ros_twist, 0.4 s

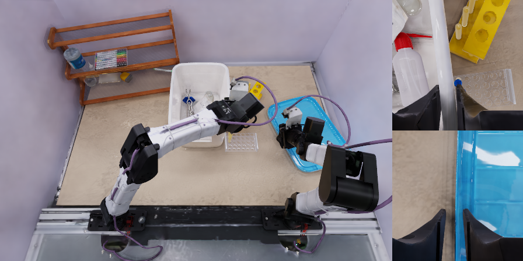R 323 -327 26, 74 23 -63, 31 -95 2, 20. L 334 -104 159, 74 -9 -66, -14 -99 -3, 17. Camera -143 6 898, 50 2 -87, 0 -100 -2

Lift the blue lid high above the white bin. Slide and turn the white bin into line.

right_twist: {linear: {x: 0.000, y: 0.000, z: 0.006}, angular: {x: 0.01, y: 0.02, z: -0.01}}
right_gripper: {position: 0.000}
left_twist: {linear: {x: -0.036, y: 0.006, z: 0.020}, angular: {x: -0.09, y: -0.04, z: -0.28}}
left_gripper: {position: 0.004}
